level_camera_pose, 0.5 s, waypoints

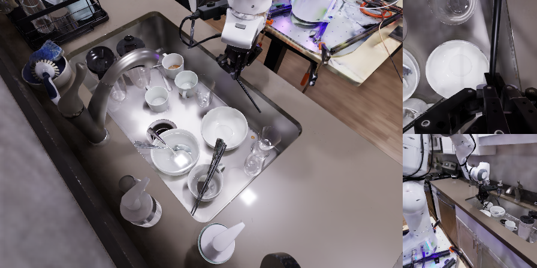R 99 483 445, 1 100 2, 90 -2 43, 7. Camera 536, 0 89 46, 100 0 0
R525621361501600502590498543007

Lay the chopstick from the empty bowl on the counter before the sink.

R542625378500600500575500566000
